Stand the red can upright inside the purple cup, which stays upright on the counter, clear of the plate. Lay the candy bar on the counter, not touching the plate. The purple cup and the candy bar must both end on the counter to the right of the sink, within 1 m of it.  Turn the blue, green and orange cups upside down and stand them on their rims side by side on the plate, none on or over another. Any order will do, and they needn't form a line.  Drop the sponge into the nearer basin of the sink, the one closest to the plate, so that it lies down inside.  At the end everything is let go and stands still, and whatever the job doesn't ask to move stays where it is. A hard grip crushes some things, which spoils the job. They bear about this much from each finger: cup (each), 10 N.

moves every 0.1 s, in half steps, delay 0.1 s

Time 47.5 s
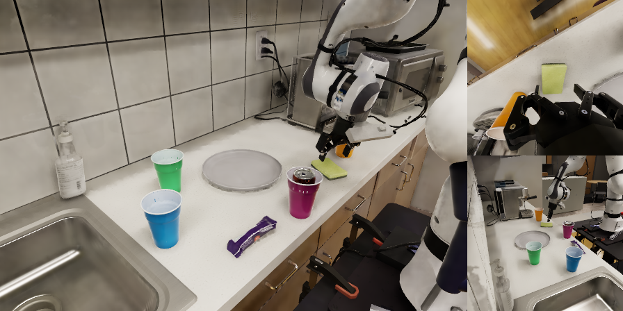C527 R580619475490596525406500465086e582469394

R496552522
R497538518
R498524516
R498516512
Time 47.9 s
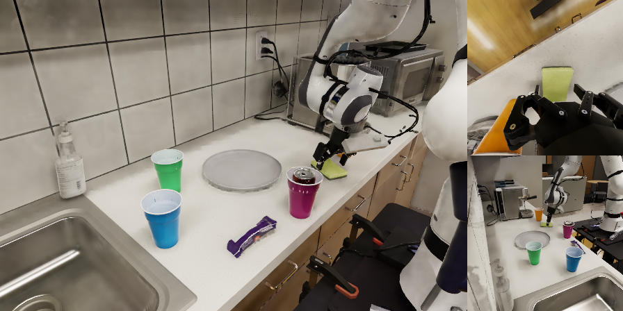C527 R580627477491597524406500465086e583475401

R499510508
R500506506
R500502504501500498464
R500502504501500498464
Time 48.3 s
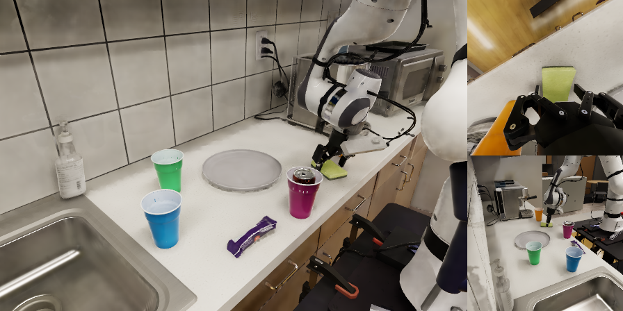C527 R580629478491597524406500465084e583476403

R501500503501500498467
R499500502501500498476
R499500502500500500485
R500502500500500500492
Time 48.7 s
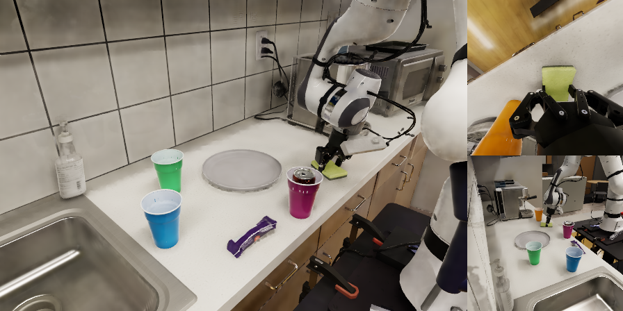C527 R580629478491597524406500466058e583476403

R500502500500500500492
R500502500500500500492
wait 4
R500480500
R500460500
R500420500
R495384496
R491396484
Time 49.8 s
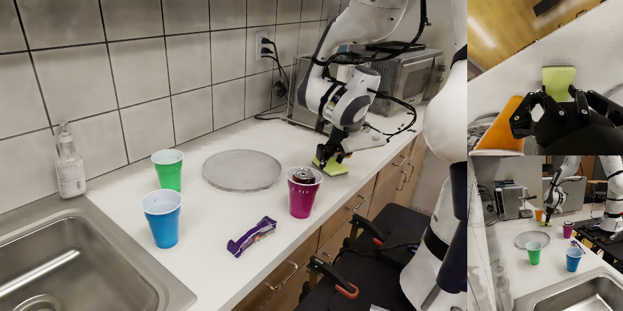C527 R581626481493596526407503465058e582475401

R488422470495502507490
R492456460493502506490
R498480461492502503490
R498490465492502503490
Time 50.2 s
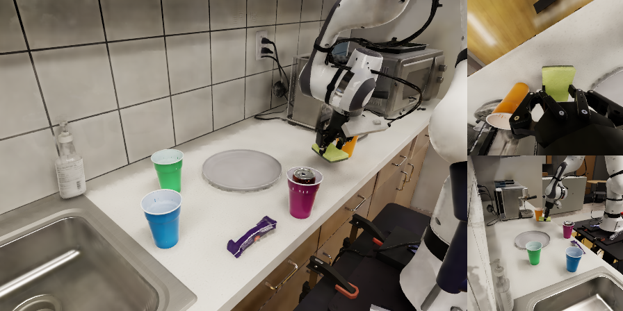C527 R580615482492596527407503464058e580469394

R497492469492502503490
R496488477494502504490
R497486486
R498488493
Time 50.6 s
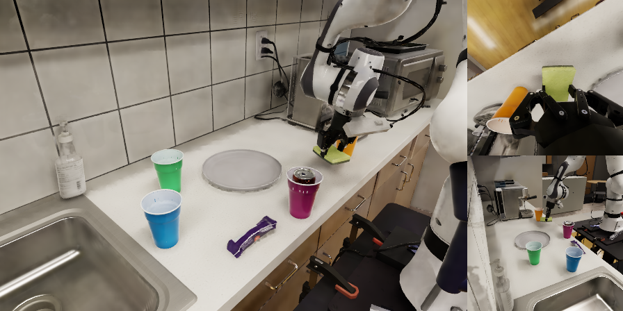C527 R580615479492597524406501465058e580468392

R499494497
hold
R499504502
R500506504
